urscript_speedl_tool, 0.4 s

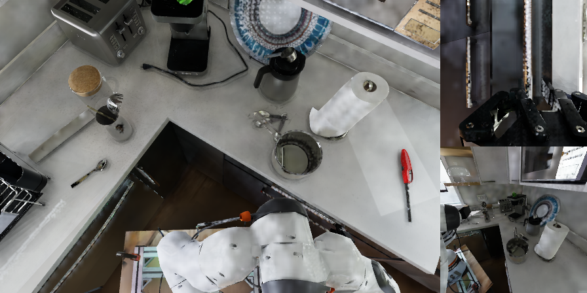R 440 1072 49, 15 51 85, 29 -84 45, 31. Camera 1015, 0 94 34, 100 0 0

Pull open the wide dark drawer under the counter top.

speedl(in_tool([0.000, 0.000, 0.030, -0.02, 0.00, 0.00]), a=5)
rq_move(162)
